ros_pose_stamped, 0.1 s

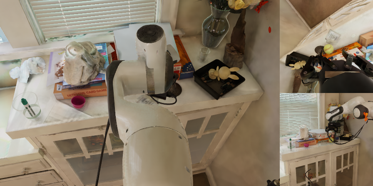R 723 -294 109, 25 -21 -94, 69 72 2, 84. Camera 236 -7 757, 57 -26 -78, -42 -91 0
pose: {position: {x: 0.7229, y: -0.2937, z: 0.1090}, orientation: {x: 0.370, y: 0.914, z: -0.053, w: 0.158}}
gripper: {position: 0.0840}

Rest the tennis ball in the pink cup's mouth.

pose: {position: {x: 0.7291, y: -0.3094, z: 0.1146}, orientation: {x: 0.370, y: 0.909, z: -0.073, w: 0.176}}
gripper: {position: 0.0839}
